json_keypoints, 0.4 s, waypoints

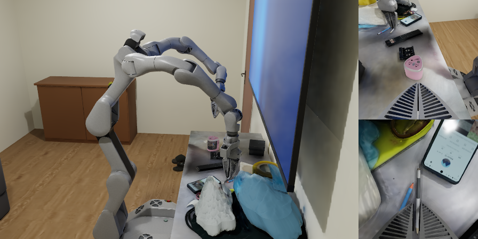R 562 -307 15, 0 0 -100, -89 46 0, 11. L 475 188 179, -11 -66 -74, -99 17 0, 0. Base. Camera 455 -1830 887, -10 93 -34, 99 11 0
{"right": {"points": [561.3, -306.7, 135.5, 575.5, -314.4, 15.6, 547.7, -300.1, 15.4]}, "left": {"points": [488.9, 267.1, 268.5, 465.5, 189.5, 179.4, 485.2, 186.2, 179.4]}, "base": [0.0, 0.0, 0.000]}

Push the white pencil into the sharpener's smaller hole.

{"right": {"points": [560.8, -305.6, 134.6, 569.4, -309.9, 14.6, 551.6, -300.8, 14.6]}, "left": {"points": [488.3, 266.4, 267.6, 464.4, 188.8, 178.6, 484.7, 185.4, 178.5]}}
